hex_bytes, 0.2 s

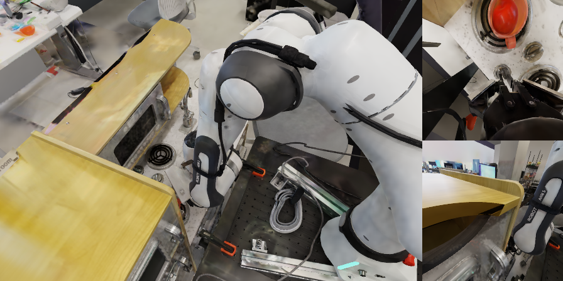R -45 898 414, -2 100 -2, -50 1 86, 19. Camera 922, -1 80 59, 100 1 0

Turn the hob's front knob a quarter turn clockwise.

800800800803806BCAC7C
